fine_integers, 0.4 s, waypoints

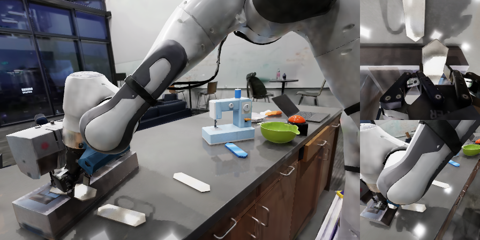R 585 431 106, 32 15 -94, -44 90 0, 49. Camera 31 491 414, 74 -63 -25, -66 -75 -7
58472,43112,10637,-6339,27166,1132,4905

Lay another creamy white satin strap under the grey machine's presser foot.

60914,44428,10085,-6356,27085,1176,941
